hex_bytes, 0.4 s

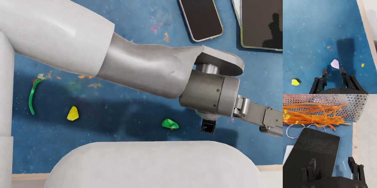R 342 746 342, -21 57 80, 97 1 24, 72. L 115 810 80, 17 98 -4, -27 0 -96, 30. Camera 858, -4 99 15, 100 4 0

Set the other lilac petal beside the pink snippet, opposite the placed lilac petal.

8008008008008008000007F97F88438027F87FF901
